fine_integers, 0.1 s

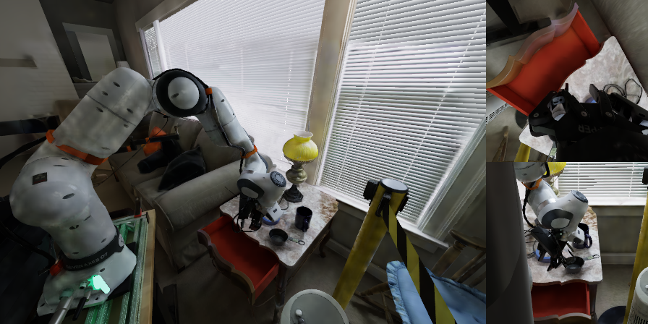R 538 102 93, -12 37 -92, 42 86 29, 55. Camera 254 -460 744, 35 82 -45, 92 -39 0
53772,10250,9303,-6023,-28383,-5077,5506

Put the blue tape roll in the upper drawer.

56365,9740,8439,-3984,-28853,-3678,5479
